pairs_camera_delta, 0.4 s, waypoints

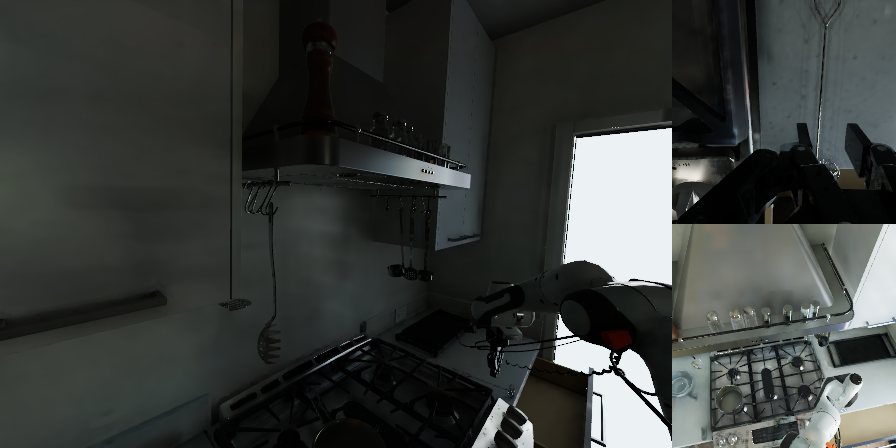R 597 556 1009, -2 100 10, 71 -5 70, 32. Camera 691, 3 -100 -8

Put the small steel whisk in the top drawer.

position x=-9 y=+3 z=+3 rotation rx=-0.6 ry=+0.9 rz=+0.6
